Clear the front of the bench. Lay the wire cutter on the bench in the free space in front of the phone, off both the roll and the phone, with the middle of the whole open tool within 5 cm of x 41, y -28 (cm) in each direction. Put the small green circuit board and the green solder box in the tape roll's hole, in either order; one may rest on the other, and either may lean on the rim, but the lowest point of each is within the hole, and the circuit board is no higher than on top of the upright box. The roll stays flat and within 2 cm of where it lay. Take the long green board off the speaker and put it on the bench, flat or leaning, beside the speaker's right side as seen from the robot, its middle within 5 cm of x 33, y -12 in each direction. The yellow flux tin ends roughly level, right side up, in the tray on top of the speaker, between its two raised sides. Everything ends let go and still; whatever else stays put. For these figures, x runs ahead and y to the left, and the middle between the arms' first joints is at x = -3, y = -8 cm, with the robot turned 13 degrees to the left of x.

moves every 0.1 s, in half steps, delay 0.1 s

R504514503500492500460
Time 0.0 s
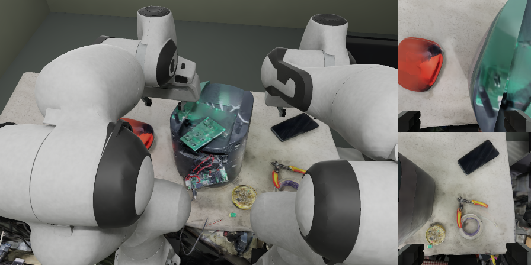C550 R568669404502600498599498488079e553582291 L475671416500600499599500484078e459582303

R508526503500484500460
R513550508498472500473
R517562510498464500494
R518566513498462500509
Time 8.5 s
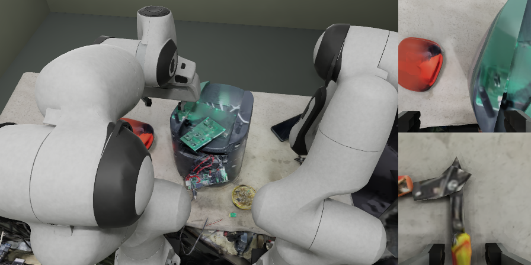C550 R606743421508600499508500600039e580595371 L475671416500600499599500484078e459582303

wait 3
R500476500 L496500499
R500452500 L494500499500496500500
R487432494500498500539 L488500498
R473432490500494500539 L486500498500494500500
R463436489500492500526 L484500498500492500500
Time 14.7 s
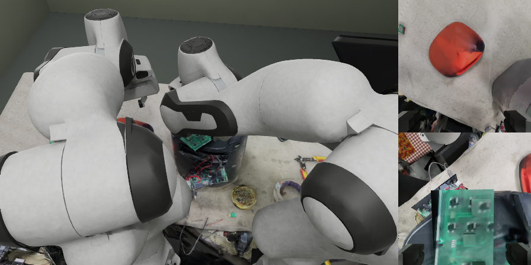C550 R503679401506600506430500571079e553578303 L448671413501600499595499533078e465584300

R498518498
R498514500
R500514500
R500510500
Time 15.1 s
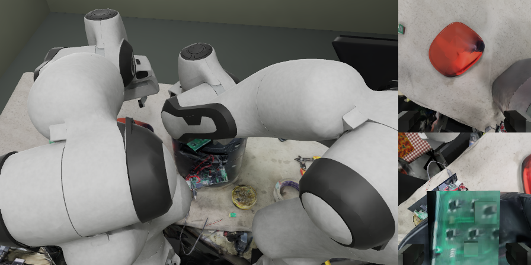C550 R503682400506600506429500570079e552578304 L448671413501600499595499533078e465584300

R500508500
R500506500
R500504500500498500495
R500502500500498500495
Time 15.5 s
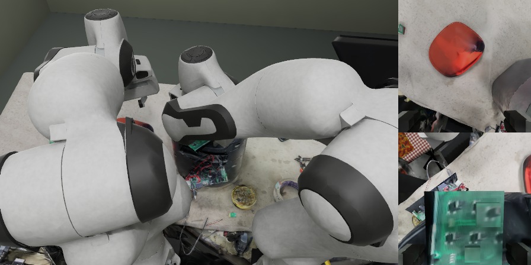C550 R503683400506600506429500570076e552578305 L448671413501600499595499533078e465584300

R500500502500500500491
R500500500500500500491
R500500500500500500491
R500500500500500500495
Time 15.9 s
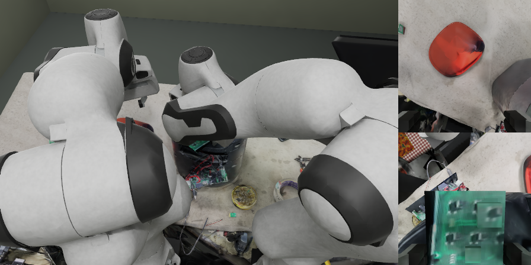C550 R503683400506600506429500570070e552578305 L448671413501600499595499533078e465584300

R500500500500500500495
R500500500500500500495
R500500500500500500506
hold
hold
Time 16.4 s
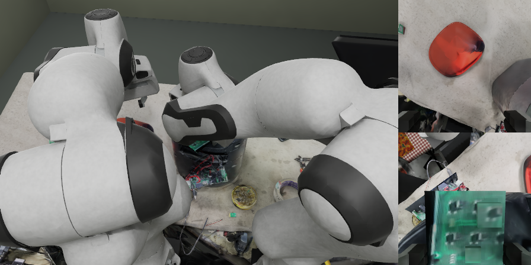C550 R503683400506600506429500570070e552578305 L448671413501600499595499533078e465584300

R502478500500506500500
R502456500500510500500
R530450500500514500500
R557464500498518500500
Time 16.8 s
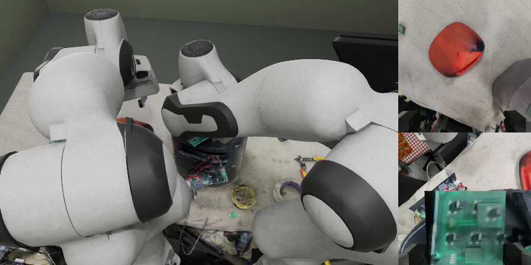C550 R504678401506600506432500574070e553578302 L448671413501600499595499533078e465584300

R575488500498518502500
R570494502500516500500
R567498499500514500500
R569498499500514500500
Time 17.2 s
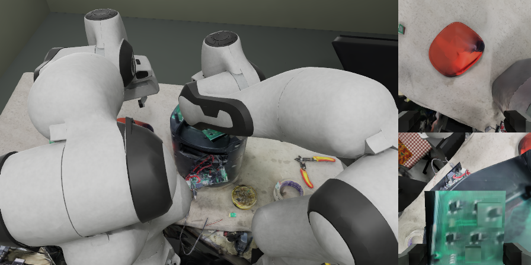C550 R517675401506600505442500582070e555580295 L448671413501600499595499533078e465584300

R570496502500514500500
R570496502500514500500
R568496501500514500500
R568496501500514500500
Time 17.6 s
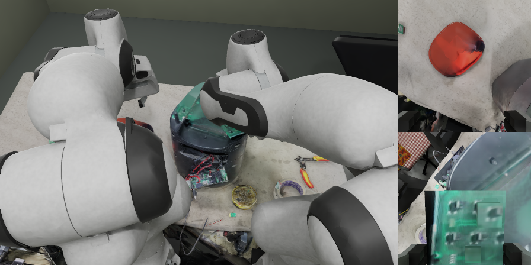C550 R532675402507600504452500588070e555582291 L448671413501600499595499533078e465584300

R570496502500514498500
R569496499500514500500
R568502501500514500500
R568506501500516500500
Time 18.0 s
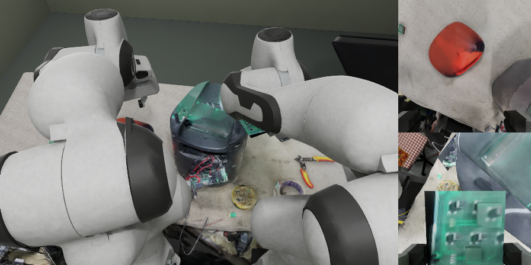C550 R546674403507600503462500592070e554583289 L448671413501600499595499533078e465584300

R562522507500518498500
R553536509500518500500
R537554513500518500500
R528560514502518500500
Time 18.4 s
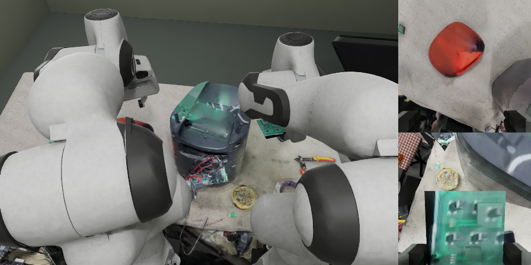C550 R558680404507600502474500597070e552581294 L448671413501600499595499533078e465584300

R512564514502516498500
R504566513500516498500
R500566514500516500500
R502566514500514500500
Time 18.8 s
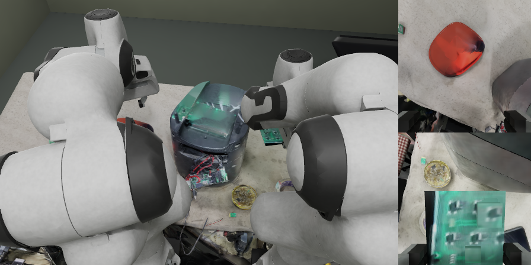C550 R560693407508600501487500599070e552578307 L448671413501600499595499533078e465584300

R502566514500514498500
R500566514500514498500
R500566516502514500500
R504566515502516500500
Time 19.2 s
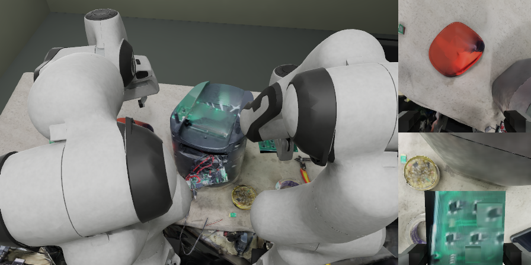C550 R560707409508600500497500600070e554576326 L448671413501600499595499533078e465584300

R502566514500516498500
R500566514500514498500
R500566516500514500500
R502566514500514500500
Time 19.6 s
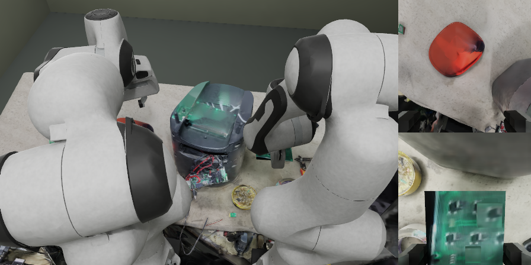C550 R560721411508600499508500600070e559579345 L448671413501600499595499533078e465584300

R502564514500510500500
R502562512502508498500
R501556508
R501548506
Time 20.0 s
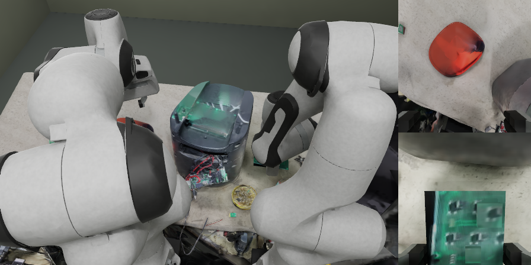C550 R561735413508600498515500599070e564586362 L448671413501600499595499533078e465584300

R501536504500502500500
R501528504
R500516502
R499508504
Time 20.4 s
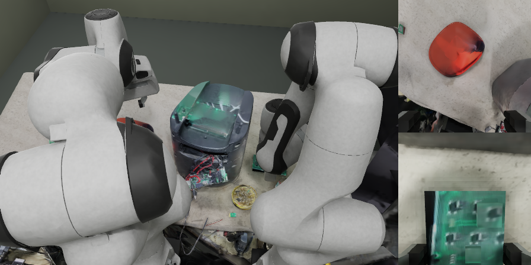C550 R561742414508600498516501599070e564591370 L448671413501600499595499533078e465584300

hold
R500502502
R500502502502500500514
R500500502502500500509
